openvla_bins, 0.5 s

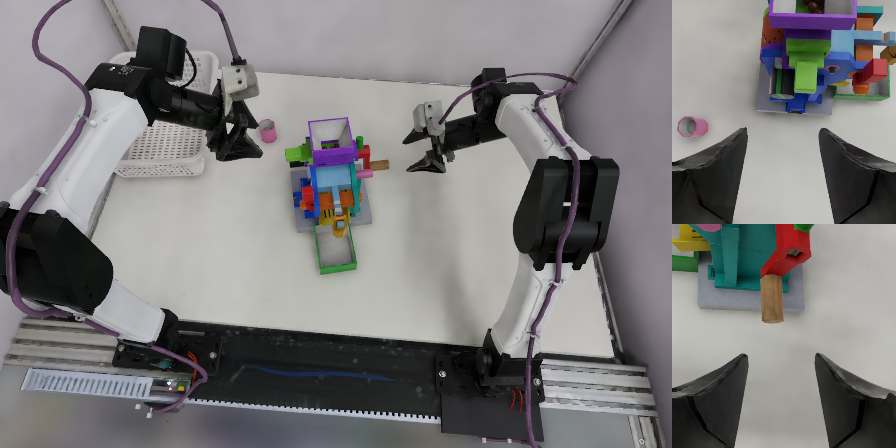R 153 -145 856, -87 17 46, -9 -98 19, 56. L -145 -156 738, 81 7 58, 21 89 -40, 59. Camera 829, 1 -46 -89

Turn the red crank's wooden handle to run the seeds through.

120 130 133 129 127 127 164 137 129 133 127 129 128 178
